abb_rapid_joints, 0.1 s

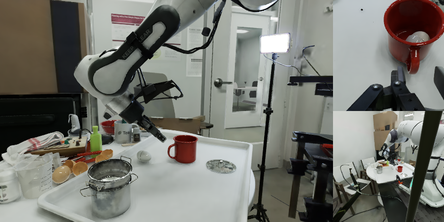R joints 5 73 -4 -55 -25 91 -32, 612 -91 102, -52 -49 -70, -69 72 1, 40. Camera 330 511 309, 39 -90 -17, -92 -40 0
MoveAbsJ [5.2,72.6,-4.4,-54.9,-24.7,90.9,-32.2], vmax, fine, tool0;
g_MoveTo 39.6;

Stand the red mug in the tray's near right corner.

MoveAbsJ [4.7,72.6,-4.5,-57.0,-25.0,93.2,-31.6], vmax, fine, tool0;
g_MoveTo 39.9;
